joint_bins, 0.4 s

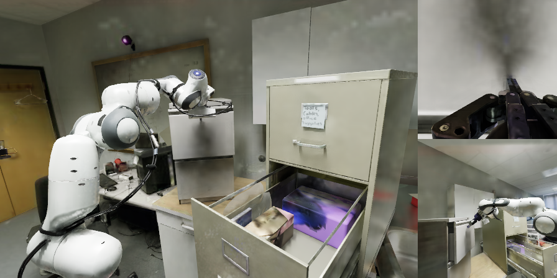R joints 15 13 -14 -79 36 131 -46, 771 122 592, 63 44 -65, -57 82 0, 0. Camera -172 -552 744, 81 54 -23, 54 -84 -6

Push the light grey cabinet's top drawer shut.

127 142 129 147 130 126 130 0
